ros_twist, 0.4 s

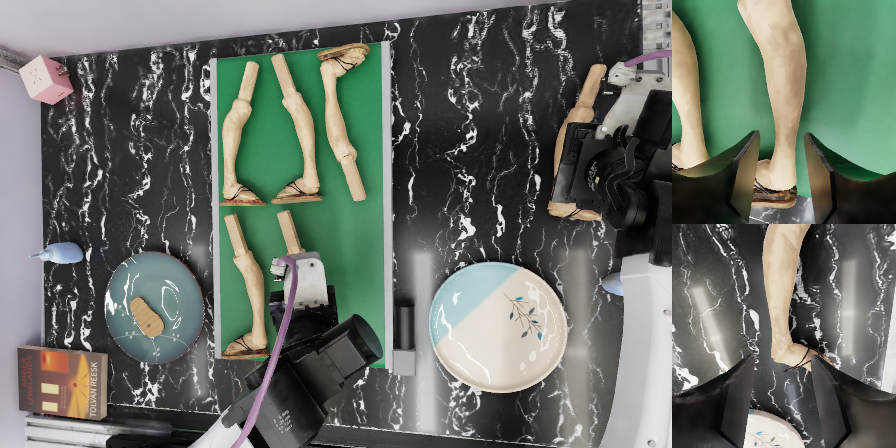R 504 -414 84, 36 -3 -93, -11 -99 -1, 47. L 304 -22 79, 40 25 -88, 11 -97 -22, 38. Camera 453 -198 705, -1 20 -98, -1 -98 -20

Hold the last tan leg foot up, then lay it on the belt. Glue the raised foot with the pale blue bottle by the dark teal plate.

right_twist: {linear: {x: 0.000, y: 0.000, z: 0.000}, angular: {x: 0.00, y: 0.00, z: 0.00}}
right_gripper: {position: 0.046}
left_twist: {linear: {x: 0.002, y: 0.113, z: 0.049}, angular: {x: 0.03, y: -0.21, z: 0.11}}
left_gripper: {position: 0.043}
